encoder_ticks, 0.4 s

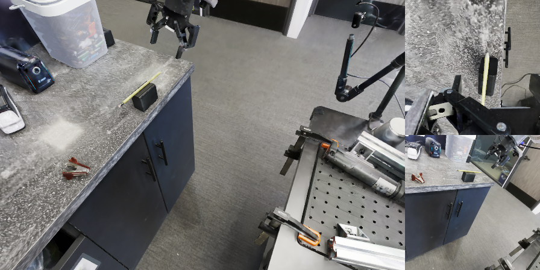R joints -42 66 49 -64 -22 124 -98, 798 -112 135, 21 36 -91, -98 5 -20, 82. Camera 400 382 535, 30 -54 -79, -87 -49 0
1571,2803,2603,1325,1793,3463,930,82

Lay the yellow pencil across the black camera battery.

1572,2790,2598,1319,1806,3451,936,84
